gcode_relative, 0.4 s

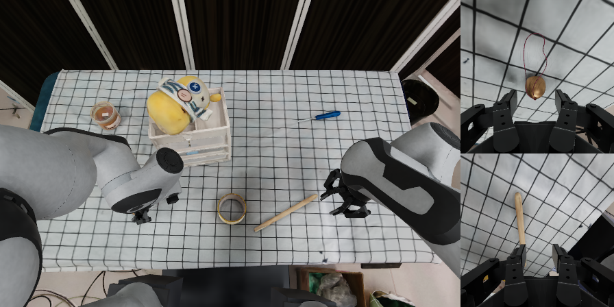R 325 -261 148, -21 30 -93, -83 -56 1, 35. L 272 311 32, -24 48 -84, -89 -46 -1, 49. Camera 158 3 870, 37 3 -93, 10 -100 1

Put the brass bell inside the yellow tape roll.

T1 G91 G1 X-2.1 Y-1.6 Z4.0 A0.0 B0.0 C0.0 S35.6
T2 G91 G1 X-0.2 Y0.2 Z-0.1 A-0.2 B-0.1 C0.1 S49.3
